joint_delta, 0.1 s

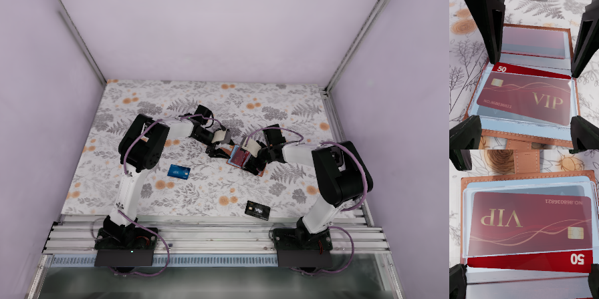R joints 19 100 45 -9 -23 -41, 316 -130 17, 25 50 -83, 90 -44 2, 87. L joints -29 134 87 -20 59 63, 349 -52 36, -23 -85 -47, -97 26 1, 66. Camera -110 4 850, 49 -4 -87, 0 -100 4

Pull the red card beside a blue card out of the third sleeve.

R505495507498486501498 L499502500498498501499
